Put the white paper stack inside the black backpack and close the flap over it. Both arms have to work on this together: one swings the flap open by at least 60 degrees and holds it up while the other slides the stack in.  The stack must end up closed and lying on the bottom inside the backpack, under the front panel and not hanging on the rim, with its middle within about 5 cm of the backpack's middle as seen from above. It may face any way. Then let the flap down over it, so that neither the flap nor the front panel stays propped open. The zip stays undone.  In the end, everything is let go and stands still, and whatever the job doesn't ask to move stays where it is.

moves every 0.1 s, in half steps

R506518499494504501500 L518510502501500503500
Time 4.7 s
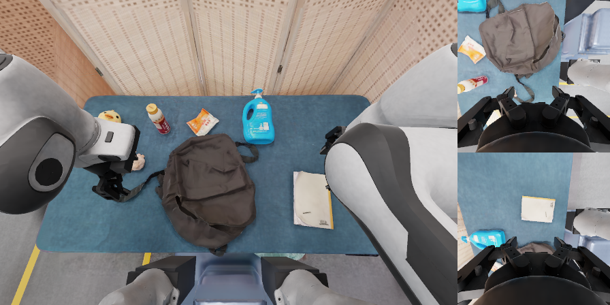C566 R560617286499600500499500400085e559532168 L435620282502600495502495400085e434532167

R512538496492508502500 L534518502500500504500
R520566494486512503500 L559534504499500509500
R529592492479518503500 L582548504498500511500
R532602494478520505500 L591558502498500511500
R534610495475522506500 L595564502496498510500
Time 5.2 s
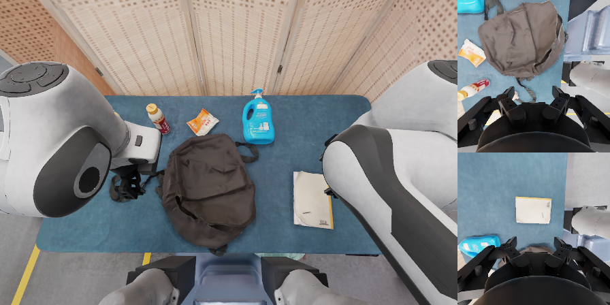C566 R563627284498600493493493401085e559530174 L444624283496600497500497400085e435531169

R534610495475522506500 L595564502496498510500
R532608494475522506500 L594564504496498510500
R530608493475522506500 L595564502496498510500
R530608493475524506500 L596564501496498510500
R529608492477524507500 L597562499497496508500
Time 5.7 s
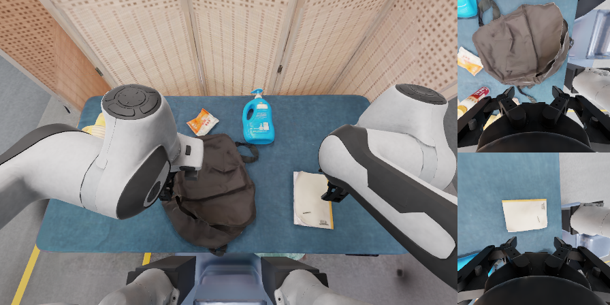C566 R569644283494598479482479404085e560525191 L460633284487599498500498400085e438528177

R528608494477524507500 L598560497497498508500
R528606494475524506500 L598558495500498507500
R528604496475524506500 L597556492500498507500
R529604499475524506500 L595558484505498508500
R531604503475524506500 L590558476509498508500
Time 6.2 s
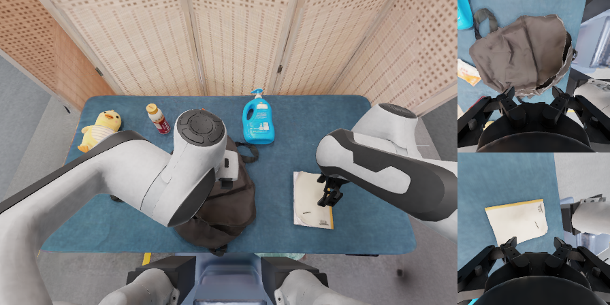C566 R574662280488594468472466410085e563525211 L476643282483598501501501400085e441526185

R531606503475524506500 L585558473511500509500
R527592505478522505500 L573558458517502511500
R523578505481518505500 L563558447521502508500
R518564504485514505500 L553558437524504508500
R512544507491512504500 L540554431527504505500
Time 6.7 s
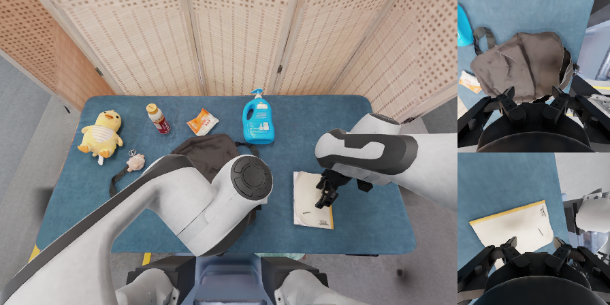C566 R578675279482589459464455418085e566529229 L491651274479597512499512401085e444526187

R507528507493508503500 L528548432527504505500
R503516507496506502500 L516538440527502505500
R501508506 L506526452526502504500
R501508503 L500516462523502505500
R500508500 L493508477518502504500
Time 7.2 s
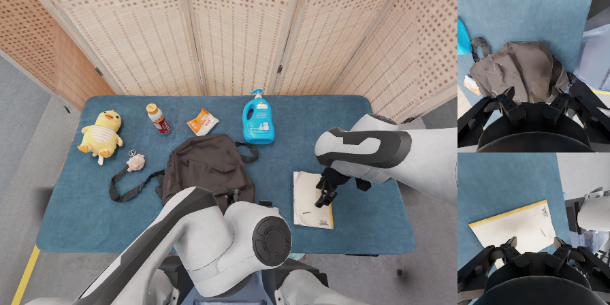C566 R579677280481589458463454419085e567530233 L497658264479595523498523403085e445528182

R500508500 L492506483517502503500
R503506499 L492506486515502502500
R502504501 L493508484515500502500
L493510481514500504500
L493510481514500504500
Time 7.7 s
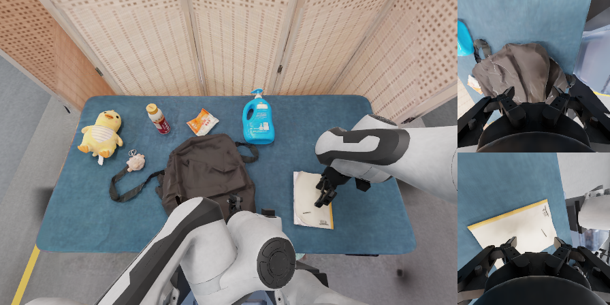C566 R579678280480588457462453420085e567531234 L499659261478593528497528404085e446528179

L493508481515502502500
R499496497 L491506488513502501500
R499496497 L488504493512502503500
R499496497 L486502496510500504500
L487500499510500504500
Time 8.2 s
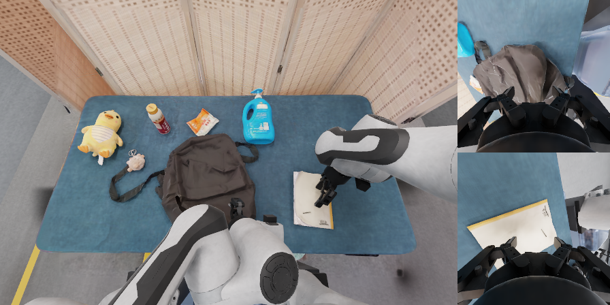C566 R579678280480588457462453421085e567531235 L500660259478593531496531405085e446529178

L486500500508500503500
L486500500508500503500
L487500499506500501500
L491500499
L496500500
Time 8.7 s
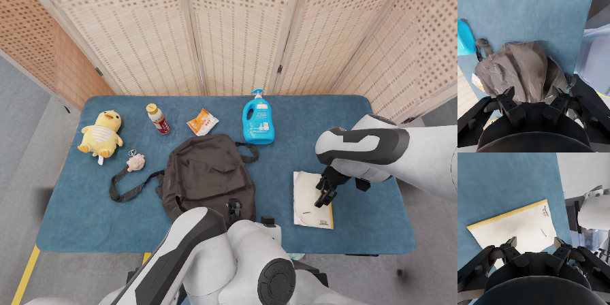C566 R579678280480588457462452421085e567531235 L498660259477591534496534406085e446529176

hold
hold
hold
hold
hold
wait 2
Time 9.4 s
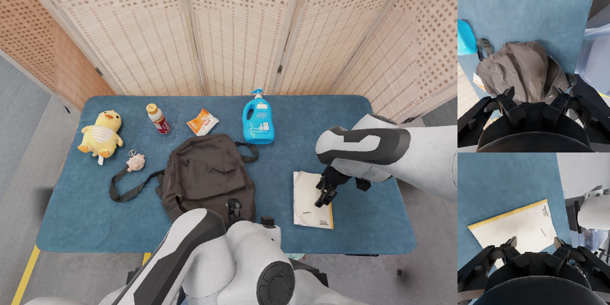C566 R579678280480588457462453420085e567531235 L498660259477591535496535406085e445530175

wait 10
R502528497 L503506499
R505552496 L503512502
R504562498 L502518504
R505570503 L502524508
R503562507 L501528510
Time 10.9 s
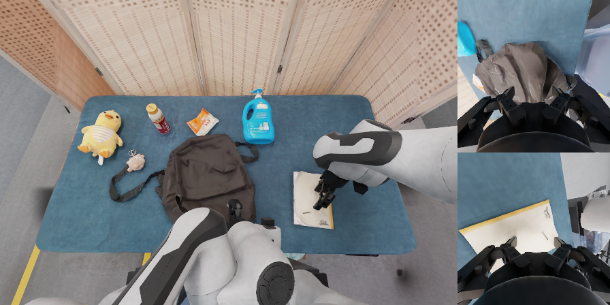C566 R579683278480588457463452420085e568532237 L498662259478591535496535406085e447529177

R502554508 L499528513
R502538513 L499528513
R500528514 L500526512
R506524509503504499500 L502524513
R514524504503506499500 L503524514
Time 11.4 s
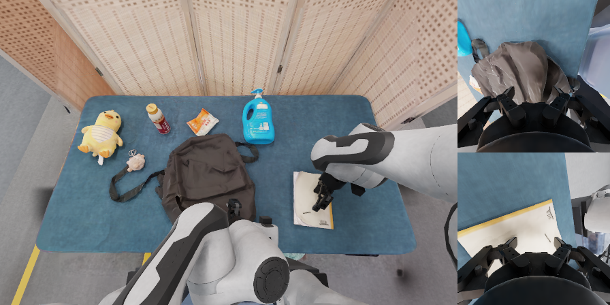C566 R580686278480588457463452420085e568534240 L498667260478591535496535406085e451529182

R526522493503510499500 L503522514
R538522481503512499500 L505522515
R553522467503516499500 L505522515499500502500
R563522455501520498500 L505522515
R568520448501522498500 L505522515
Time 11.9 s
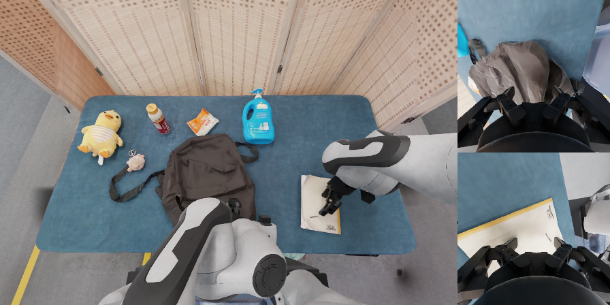C566 R587687273476588458456452424085e571534239 L498671262478591535495535407085e455528187

R570516444503522499500 L505522515
R570514444503522499500 L504522517
R570512444504522498500 L504522517e517498553
R570510444502522497500 L502522515e516498554
R569508446502520497500 L502522515
